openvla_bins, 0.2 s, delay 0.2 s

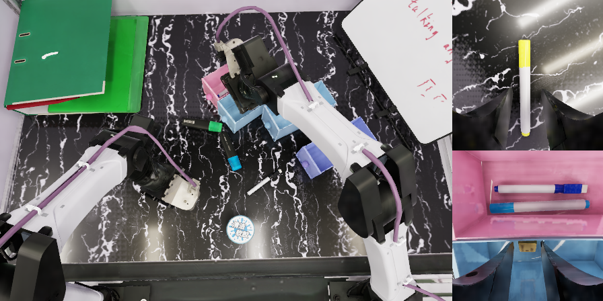R 43 -134 779, -30 -18 94, 81 -57 16, 31. L -128 96 743, 52 45 73, -43 87 -23, 34. Camera 762, -1 -27 -96

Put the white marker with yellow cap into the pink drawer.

127 129 128 128 128 128 109 128 128 128 128 128 128 104
